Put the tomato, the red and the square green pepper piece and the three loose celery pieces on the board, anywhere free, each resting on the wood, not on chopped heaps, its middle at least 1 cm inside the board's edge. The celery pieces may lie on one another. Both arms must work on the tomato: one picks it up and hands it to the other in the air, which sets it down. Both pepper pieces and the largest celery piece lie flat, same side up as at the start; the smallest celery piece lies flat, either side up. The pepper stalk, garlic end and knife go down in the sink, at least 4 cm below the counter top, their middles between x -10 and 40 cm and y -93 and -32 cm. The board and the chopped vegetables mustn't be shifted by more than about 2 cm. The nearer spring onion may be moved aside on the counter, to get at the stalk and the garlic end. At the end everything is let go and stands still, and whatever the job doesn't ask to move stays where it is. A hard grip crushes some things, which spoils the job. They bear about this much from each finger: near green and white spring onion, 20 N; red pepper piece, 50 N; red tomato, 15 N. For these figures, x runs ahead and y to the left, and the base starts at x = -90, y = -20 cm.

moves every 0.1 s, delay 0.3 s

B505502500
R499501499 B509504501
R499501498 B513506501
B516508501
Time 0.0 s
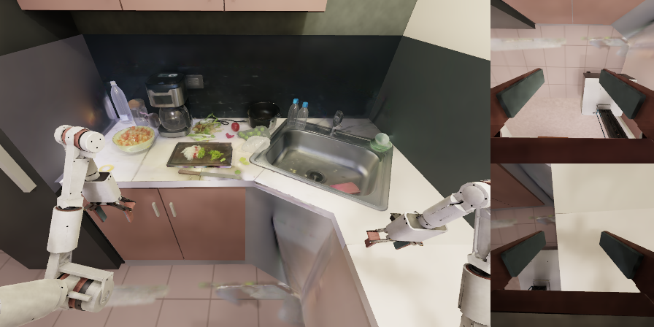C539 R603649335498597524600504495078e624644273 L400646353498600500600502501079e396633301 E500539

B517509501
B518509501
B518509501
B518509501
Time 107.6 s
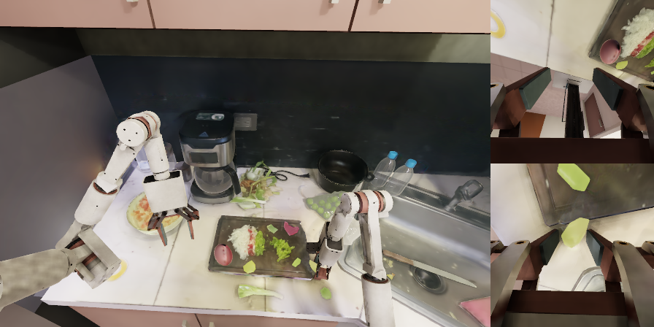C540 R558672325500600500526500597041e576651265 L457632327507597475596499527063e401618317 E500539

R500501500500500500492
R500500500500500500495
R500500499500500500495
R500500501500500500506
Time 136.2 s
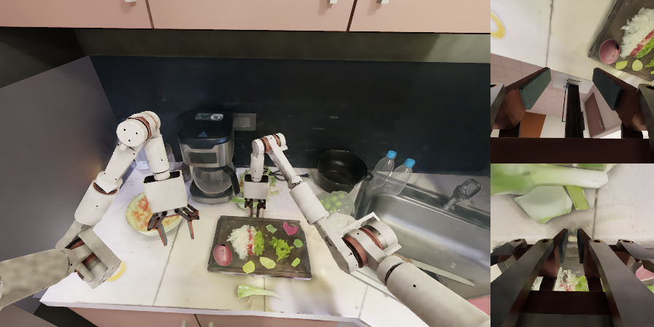C540 R511671378500600501600500491014e559614309 L457632327507597475596499527063e401618317 E500539

R500478500
R500456500
R511452498500508500500
R522455494500516500500
R531461492501517501500
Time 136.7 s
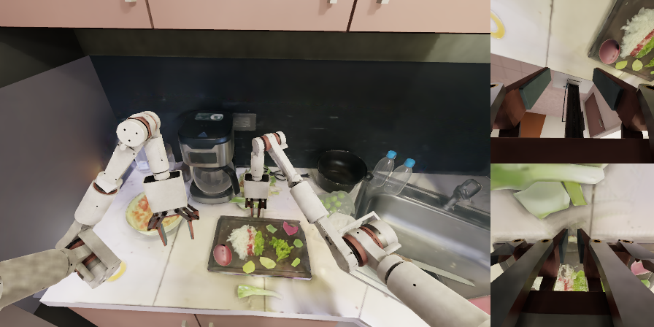C540 R511667377501600500600499491014e559613310 L457632327507597475596499527063e401618317 E500539

R537466490501517501500
R540470489501517500500
R541472489501517500500
R541473488500517500500
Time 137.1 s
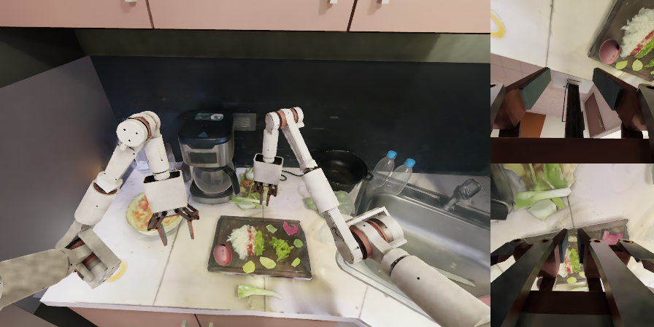C540 R521647373500600500595500470014e563611312 L457632327507597475596499527063e401618317 E500539

R542472488500517500500
R542472489501518500500
R541472489501518500500
R523484494500509500500
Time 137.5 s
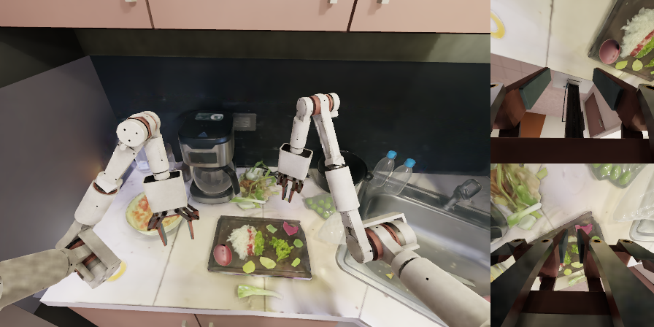C540 R539635367500600500584500446014e570613313 L457632327507597475596499527063e401618317 E500539

R505496500
hold
hold
hold
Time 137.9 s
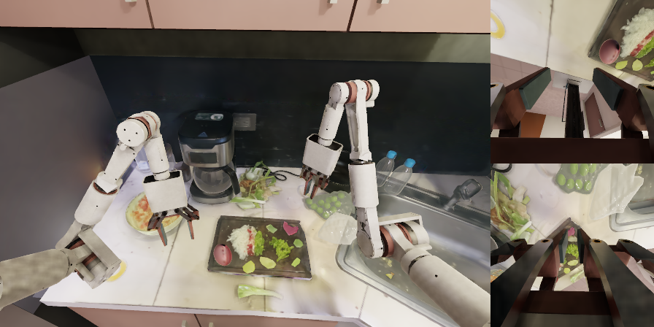C540 R552626363500600500571500430014e577613315 L457632327507597475596499527063e401618317 E500539

R508505500500501501500e506505498
R528518500498504503500e521515493
R554532497496508505500e541526486
R578544491496511506500e559535476
R599550483497513505500e572539464
R613548472498514503500e579537453
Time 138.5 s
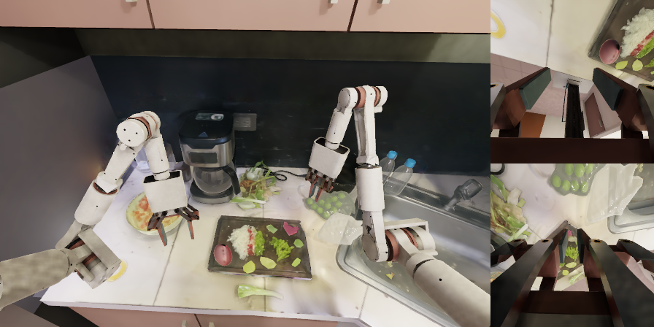C540 R560631363497600498569501428014e584617312 L457632327507597475596499527063e401618317 E500539

R620541461499515500500e581529444
R618530453500514497500e579520439
R609516450501512494500e572509439
R593505453501509492500e560501445
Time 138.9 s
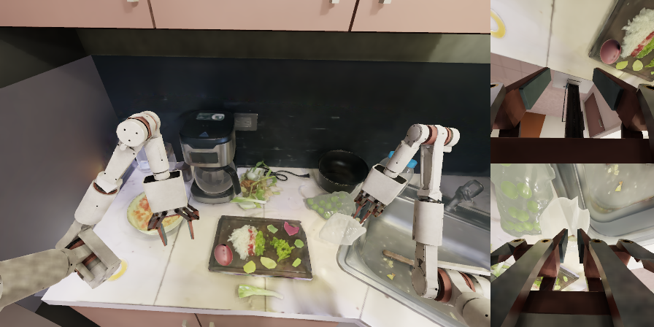C540 R603651353490599497554503416014e613631296 L457632327507597475596499527063e401618317 E500539

R569499463501506493500e544496457
R541497477501504496500e526496474
R516498491e510498490
R503500498
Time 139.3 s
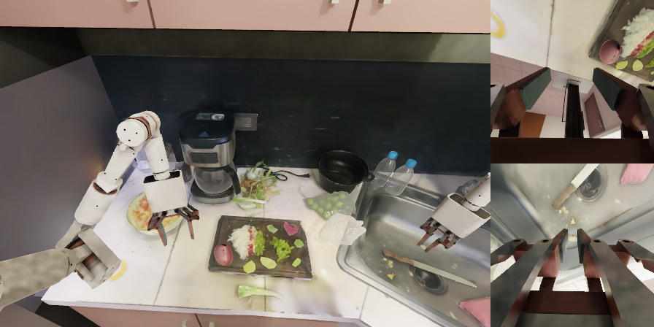C540 R645656333498600500541501409014e640636273 L457632327507597475596499526063e402618317 E500539

hold
hold
hold
R500505502e501500497
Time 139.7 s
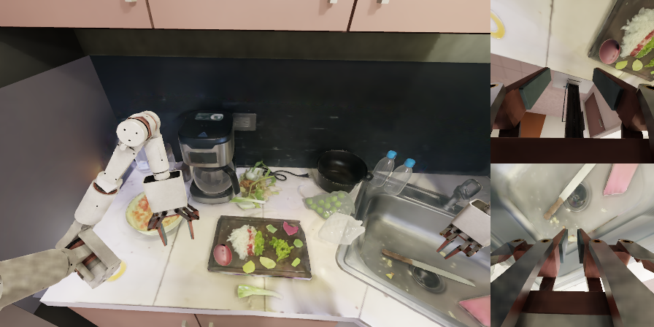C540 R652655329500600501538500408014e646635267 L457632327507597475596499527063e401618317 E500539

R502519507500499498500e504502490
R503537510500497497500e508503481
R501553510500497498500e511503473
R500566505e513502468
R499572497e514500467
R499572489498501501500e514498468
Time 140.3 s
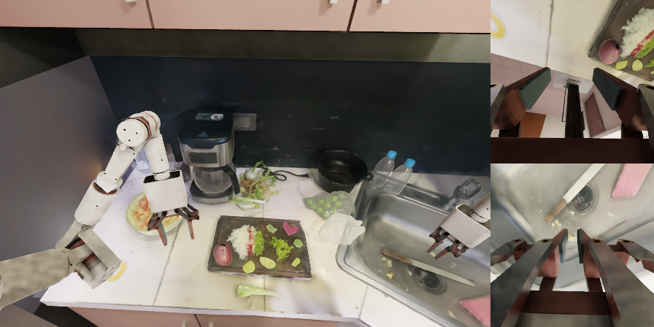C540 R652667334502600502541501409014e648636261 L457632327507597475596499527063e401618317 E500539

R500565484498502502500e513497471
R501551483498502501500e510497477
R501531486e506498486
R501511494e502499494
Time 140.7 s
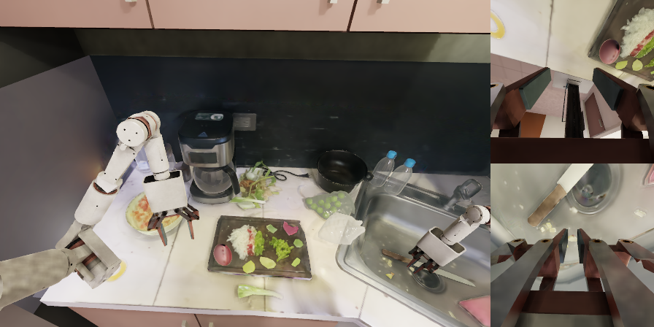C540 R652697334501600502541502409014e653636248 L457632327507597475596499527063e401618317 E500539

R501502498
hold
hold
hold
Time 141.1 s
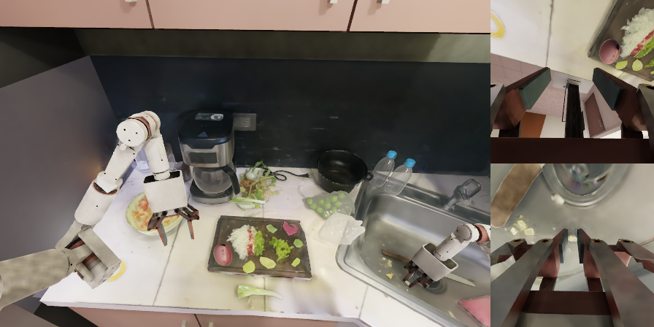C540 R652708329501600500540500408014e655635242 L457632327507597475596499527063e401618317 E500539

R500500500500501501514
R500500500500501501510
R500500500500500500506
hold
hold
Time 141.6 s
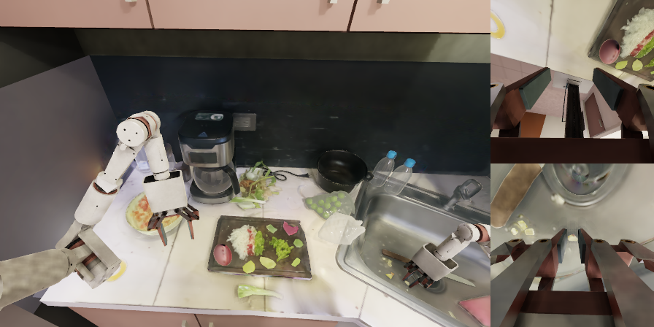C540 R652708329500600500540500408020e655635242 L457632327507597475596499527063e401618317 E500539

hold
R500480500
R500459500
R501453502
R501453502
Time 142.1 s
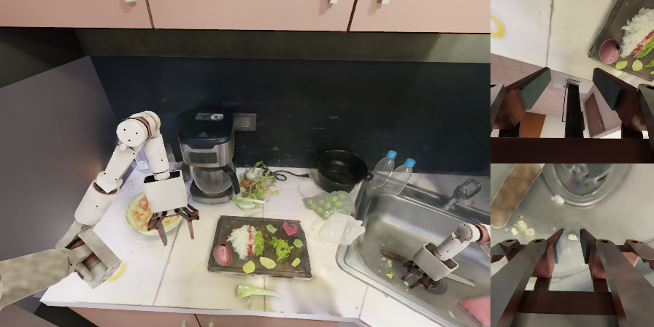C540 R651707329500600500539500408024e655634243 L457632327507597475596499527063e401618317 E500539

R501453502
R501453502
R502453502
R501453502
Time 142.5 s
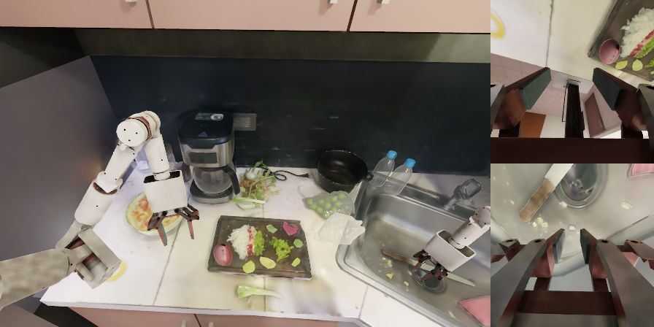C540 R651688329500600499539499408024e659630246 L457632327507597475596499527063e401618317 E500539

R501453503
R501454503
R500474502
R500493502
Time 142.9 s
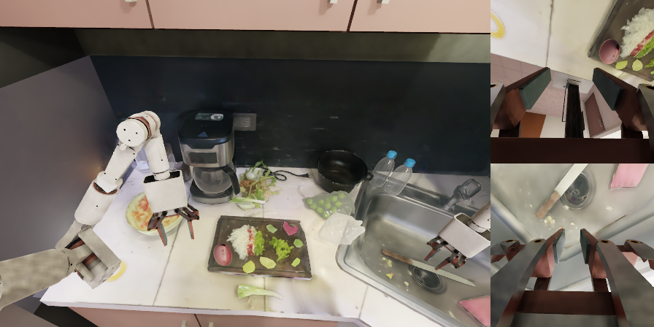C540 R651667329500600499539499408024e662626253 L457632327507597475596499527063e401618317 E500539

hold
hold
hold
hold
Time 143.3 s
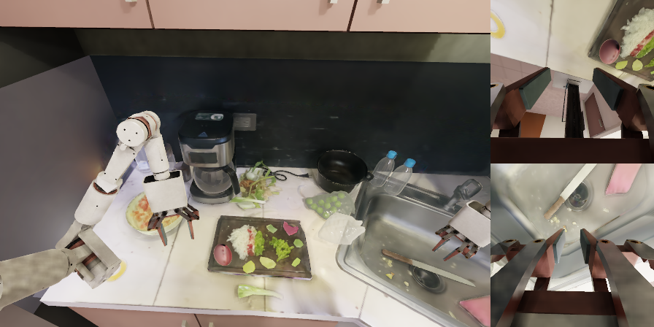C540 R652657330500600501539501408024e664623257 L457632327507597475596499527063e401618317 E500539

hold
hold
hold
hold
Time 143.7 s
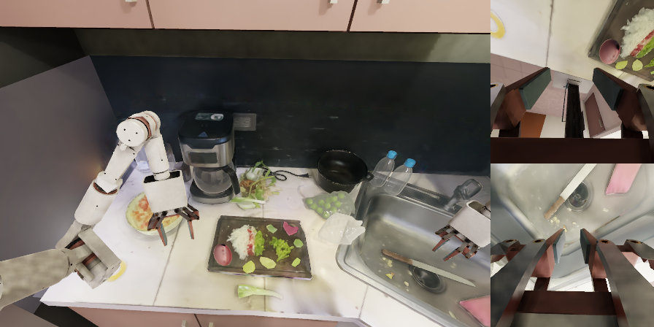C540 R652657330500600501539501408024e664623257 L457632327507597475596499527063e401618317 E500539

hold
hold
hold
hold
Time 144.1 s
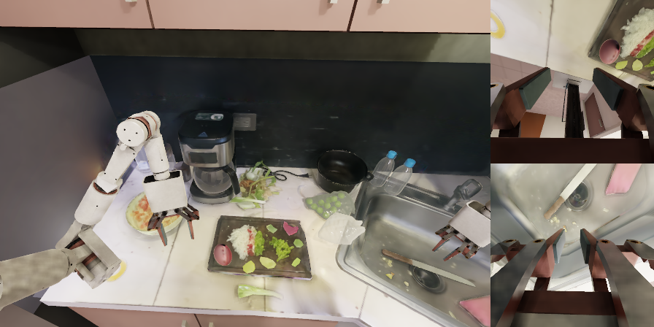C540 R652657330500600501539501408024e664623257 L457632327507597475596499527063e401618317 E500539

done
